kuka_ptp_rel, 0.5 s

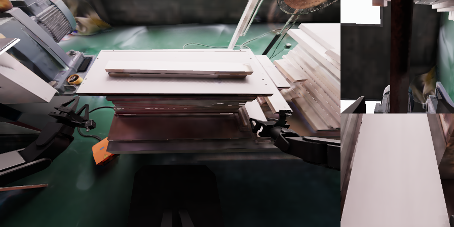R joints -38 73 97 -101 -92 -28 -29, 473 -421 95, 86 1 -50, 1 -100 0, 81. L joints 8 -75 -63 97 -33 49 -24, 487 403 224, 99 -14 1, 0 0 -100, 52. Torso joints 120. Base. Camera 222 26 588, 51 1 -86, 1 -100 -1

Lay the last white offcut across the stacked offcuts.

R: PTP_REL {A1 -0.35, A2 2.40, A3 -0.20, A4 -3.87, A5 0.62, A6 -1.57, A7 2.43}
R: GRIP(40.5)
L: GRIP(51.9)
SET_base({forward 0.0, left 0.0, turn_left -0.06})
